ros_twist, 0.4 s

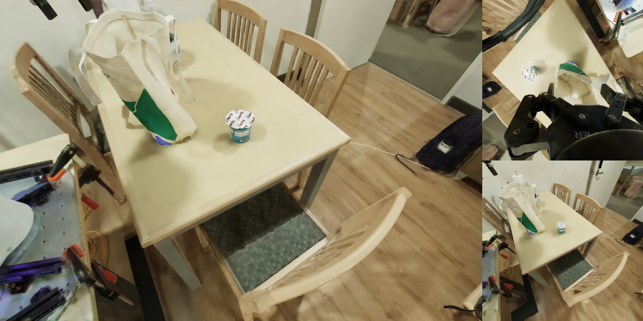R 317 193 421, 21 -8 -98, -77 61 -21, 88. Camera 354 -421 595, 31 55 -77, 87 -49 0

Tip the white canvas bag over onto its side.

twist: {linear: {x: -0.015, y: 0.116, z: -0.013}, angular: {x: 0.01, y: 0.07, z: 0.29}}
gripper: {position: 0.088}
